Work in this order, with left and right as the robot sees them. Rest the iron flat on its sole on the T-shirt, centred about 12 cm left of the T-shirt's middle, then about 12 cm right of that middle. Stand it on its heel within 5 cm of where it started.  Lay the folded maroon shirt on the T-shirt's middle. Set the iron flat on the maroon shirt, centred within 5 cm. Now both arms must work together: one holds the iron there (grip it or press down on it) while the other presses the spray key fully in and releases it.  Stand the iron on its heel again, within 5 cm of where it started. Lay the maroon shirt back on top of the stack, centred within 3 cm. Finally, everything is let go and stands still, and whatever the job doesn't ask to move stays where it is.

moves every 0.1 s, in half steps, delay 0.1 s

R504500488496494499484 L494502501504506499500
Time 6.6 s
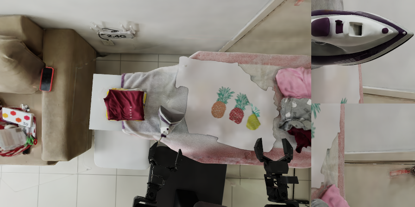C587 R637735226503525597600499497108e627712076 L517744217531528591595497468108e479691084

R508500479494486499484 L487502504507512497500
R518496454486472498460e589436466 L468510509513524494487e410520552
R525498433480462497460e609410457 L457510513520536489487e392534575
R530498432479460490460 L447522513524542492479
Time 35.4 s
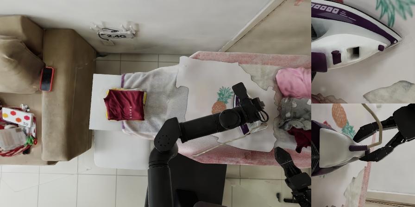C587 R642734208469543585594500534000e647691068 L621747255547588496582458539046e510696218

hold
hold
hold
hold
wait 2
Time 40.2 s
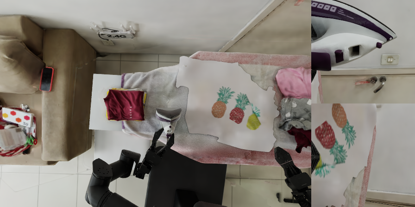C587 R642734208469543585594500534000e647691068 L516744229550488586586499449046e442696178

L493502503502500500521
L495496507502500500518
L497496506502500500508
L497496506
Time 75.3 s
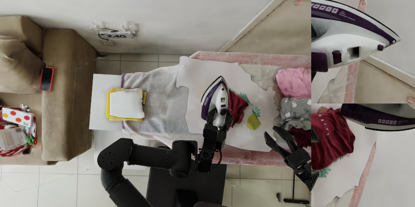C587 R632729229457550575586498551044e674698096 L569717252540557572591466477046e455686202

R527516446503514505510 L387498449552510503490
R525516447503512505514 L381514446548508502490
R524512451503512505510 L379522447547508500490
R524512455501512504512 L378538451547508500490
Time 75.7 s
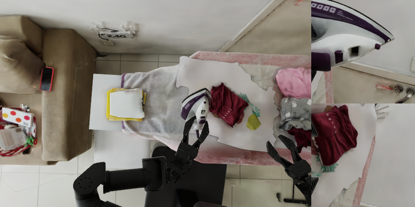C587 R637731219462546580590499543059e662696081 L545717242545525586589481459046e436681177

R519510461502510502508 L377546457547506500490
R515510468502508502508 L393556462543506499490
R513508474502506502505 L406560468539504496490
R512506480502504502505 L444566483527504496490
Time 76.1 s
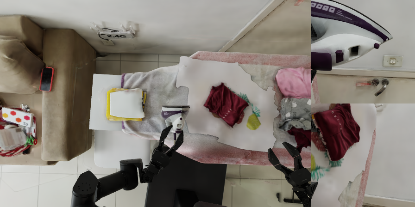C587 R640733212466544583593499538070e654692072 L522727233549496587587496451046e434681170

R509506483 L472572497512502498490e529572509
R509506485502504500500 L490560498507502497490e525562498
R509506485 L492548497
R504506490e499486492 L493528495
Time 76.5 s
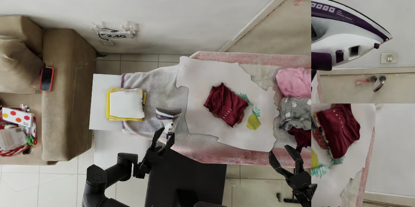C587 R642733209468542585593499536074e650690069 L516741230551488585586500449046e439694172

R503504496e509488497 L491524490
L493512495500498500521
L494504501498496500521
L495498505500496500519
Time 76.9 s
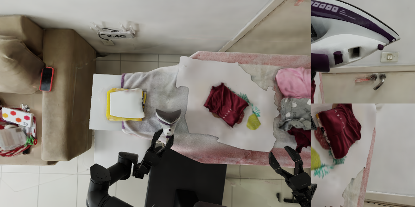C587 R642734209468542585594500535074e650689068 L515745228552487585585500448046e441699172

L499496504500498500508
L499496504
L500496502
hold
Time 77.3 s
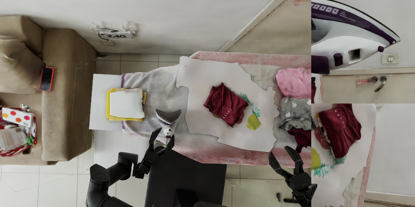C587 R642734209468542585594500535074e650689068 L515745229550488586586500449065e441698172

hold
hold
hold
hold
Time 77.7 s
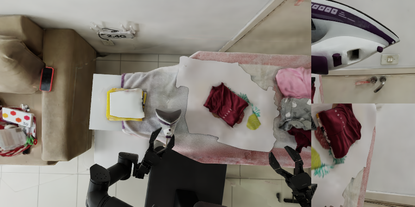C587 R642734209468542585594500535074e650689068 L515745229550488586586500450065e441698172

hold
hold
hold
hold
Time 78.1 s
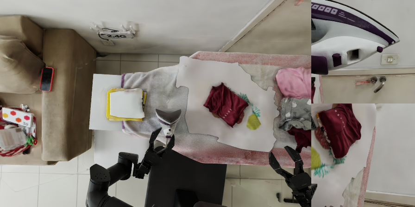C587 R642734209468542585594500535074e650689068 L515745229550488586586500450065e441698172

hold
L492502487
L482504473
L466510446500502502509
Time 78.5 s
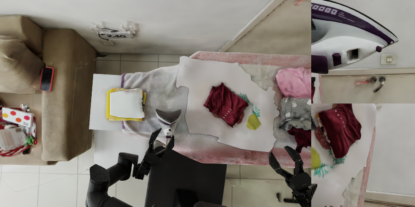C587 R642734209468542585594500535074e650689068 L514745227550487586586500450065e440698171

L455512428499502504509
L460506437499506518509
L474494451501512531500
L504484462502514537500e463414480
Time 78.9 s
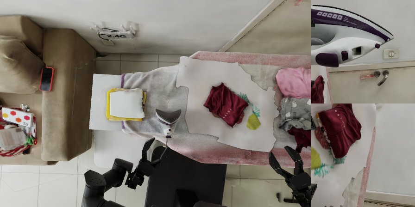C587 R642734209468542585594500535074e650689068 L507746215554491584584508446074e437692168

L536484469502516539500
L575480478503516541500
L600480482505518543500
L616472485503520543500
